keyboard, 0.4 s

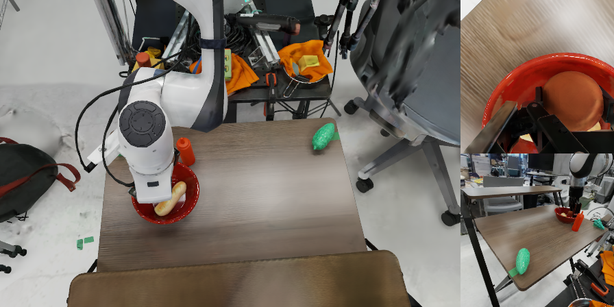R -172 775 311, -12 99 11, 58 -2 81, 56. Camera 816, 1 89 45, 100 -1 0

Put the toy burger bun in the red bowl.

> z14
